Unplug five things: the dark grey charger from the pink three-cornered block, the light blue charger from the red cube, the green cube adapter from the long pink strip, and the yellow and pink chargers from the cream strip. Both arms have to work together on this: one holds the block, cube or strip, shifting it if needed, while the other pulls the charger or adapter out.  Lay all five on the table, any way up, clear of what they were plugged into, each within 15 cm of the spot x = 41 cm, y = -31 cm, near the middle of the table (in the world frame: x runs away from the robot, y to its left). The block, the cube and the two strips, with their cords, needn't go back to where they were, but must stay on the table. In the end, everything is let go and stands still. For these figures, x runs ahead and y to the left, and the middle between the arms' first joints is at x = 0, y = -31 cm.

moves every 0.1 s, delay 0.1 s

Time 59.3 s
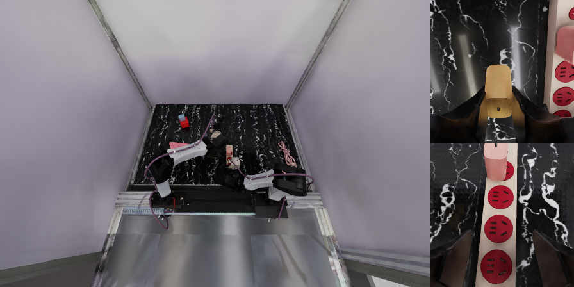C559 R526732345499537593600497502075 L497725362505587549599500490027

R494488520 L489485543527506493490
R494487519 L485486545528506493490
R492487515500499503500 L488484549531507492490
R492488512501499503500 L489483543528506492490
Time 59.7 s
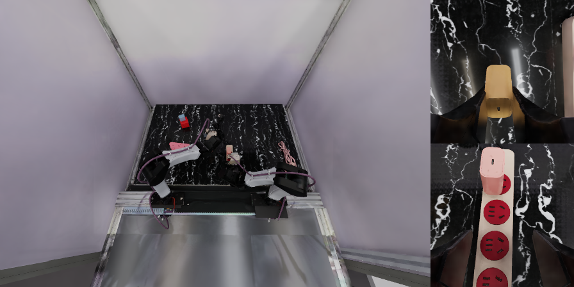C559 R527731350500539592600494503075 L490729370510577563599500484027

R492489510501500504500 L487483544529506493490
R493490507502500504500 L491480547531507492490
R493490506502500504500 L495477541528506492490
R494490506502501504500 L495478538526505492490
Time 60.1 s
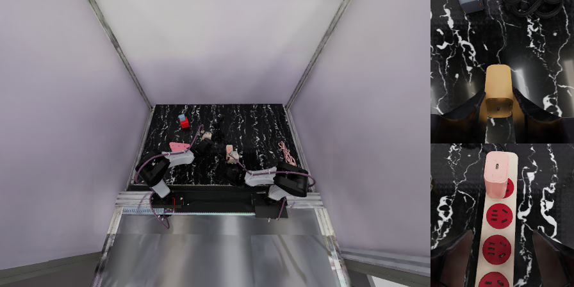C559 R526731351498540592600494504075 L483735377514566574598502479027

R495491505502501504500 L501477537525506491490
R495492505501501504500 L500482533523506492490
R497494503501501503500 L498490527518505494490
R499496502 L501490523516505495490
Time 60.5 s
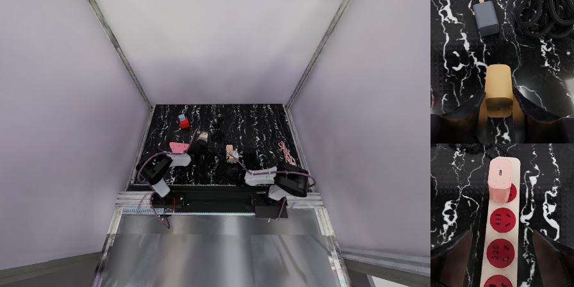C559 R525729352498539592600496504075 L479736383518554582597502477027

L504487521515505495490
L505486519514504495490
L503487516512504496490
L502490513510503496490
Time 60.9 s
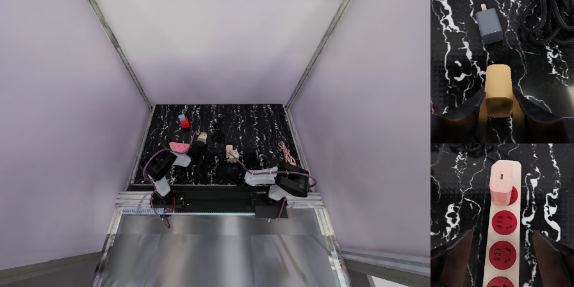C559 R525728353498538592600497504075 L479737387521547586597503475027

L502493510508502497490
L502496509507502497490
L501497507505502498490
L500497506504502499490
